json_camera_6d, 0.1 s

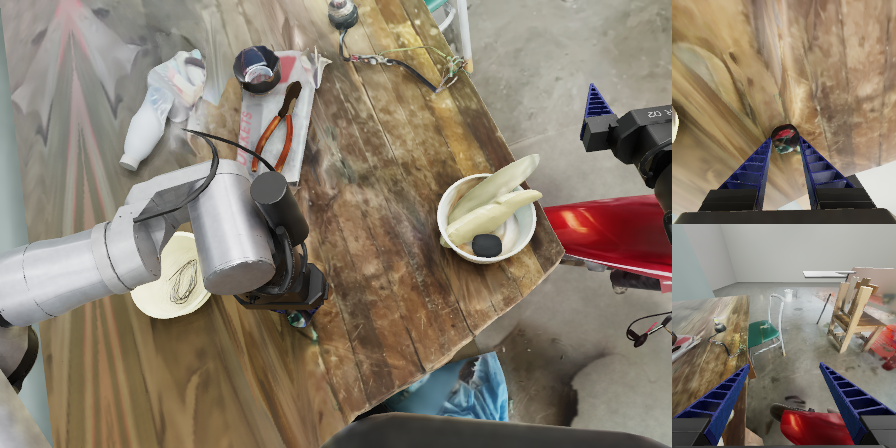R 353 -163 576, 1 -78 63, 98 -12 -16, 103. L -56 122 726, 18 40 90, 98 -3 -18, 40. Camera 714, -18 -39 -90
{"right": {"position": [0.353, -0.163, 0.576], "rotation": [-0.198, -0.616, -0.762, 0.980, -0.117, -0.160], "gripper": 0.103}, "left": {"position": [-0.056, 0.122, 0.726], "rotation": [0.043, -0.916, 0.399, 0.982, -0.034, -0.183], "gripper": 0.040}}

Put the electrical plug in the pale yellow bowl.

{"right": {"position": [0.353, -0.163, 0.576], "rotation": [-0.198, -0.616, -0.762, 0.980, -0.117, -0.160], "gripper": 0.103}, "left": {"position": [-0.062, 0.105, 0.691], "rotation": [0.044, -0.921, 0.388, 0.982, -0.032, -0.186], "gripper": 0.000}}
